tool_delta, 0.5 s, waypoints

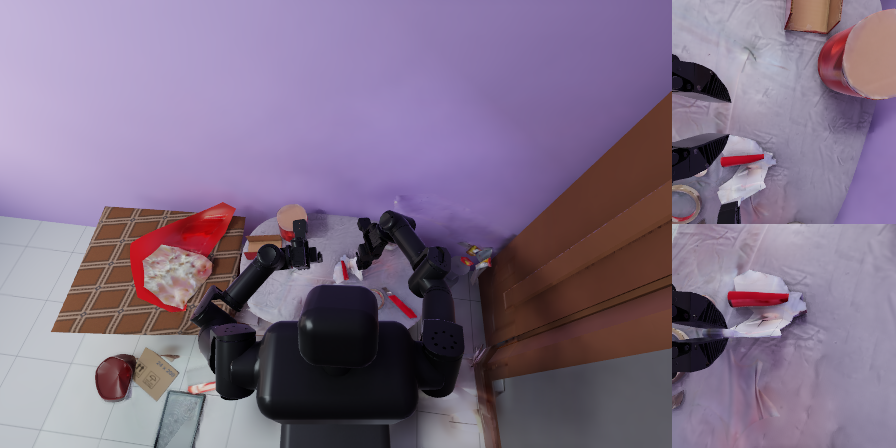R 125 1349 532, -18 97 -15, 95 21 22, 9. L -74 1252 521, 17 95 27, 98 -19 5, 34. Camera 1426, 1 88 48, 100 -1 0

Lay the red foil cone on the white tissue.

R506462497503500530491 L507431460496498502501
